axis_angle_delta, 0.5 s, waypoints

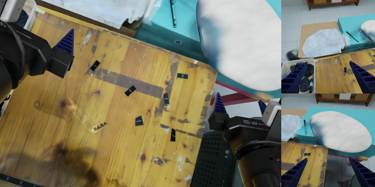R 436 -220 128, 81 12 -58, 15 -99 0, 102. L 430 209 236, 80 -14 -58, -17 -99 0, 103. Camera 281 89 704, 17 -15 -97, 28 -94 19

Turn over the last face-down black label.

right position: 0.0 0.0 0.0; gripper: 10.3
left position: 0.2 0.8 0.0; rotation: 0.07 0.70 0.71 1.4; gripper: 10.3
